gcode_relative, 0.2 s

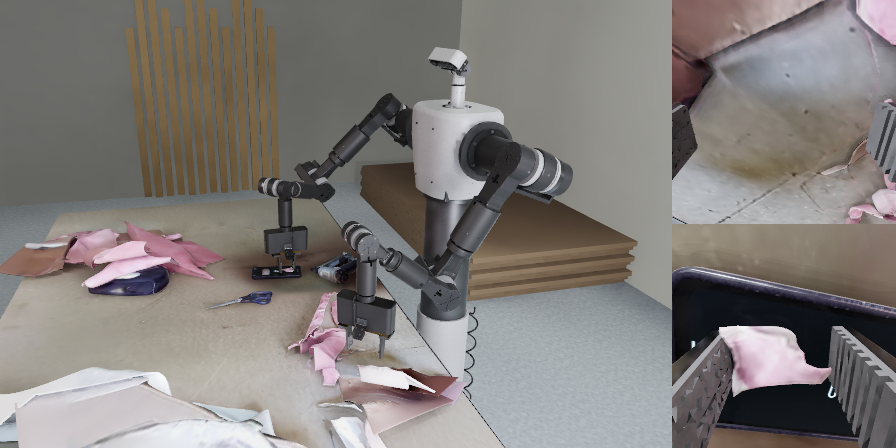R 508 -203 29, 1 1 -100, 100 -2 1, 42. L 475 425 70, -1 -3 -100, 68 -74 1, 80. Camera 985 1618 874, -32 -88 -34, -94 34 0

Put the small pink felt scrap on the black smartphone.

T1 G91 G1 X0.3 Y-0.1 Z-2.0 A0.0 B0.0 C0.0 S0.0
